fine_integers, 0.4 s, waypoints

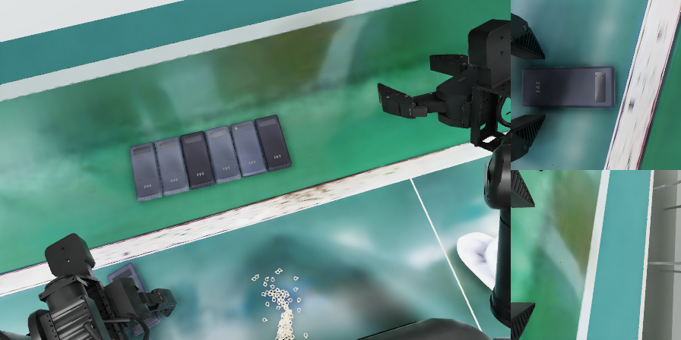R 479 -345 122, 77 21 -60, 25 -97 -2, 108. L 212 187 6, -8 -2 -100, 26 -96 0, 70. Camera 150 12 743, 34 -10 -93, -28 -96 0
47884,-34542,12158,-26835,-3258,-13357,10780,21194,18668,579,30993,4153,-1317,6982

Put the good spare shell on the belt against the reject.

47884,-34542,12158,-26835,-3258,-13357,10780,21169,18634,1230,30939,4103,-1218,4966
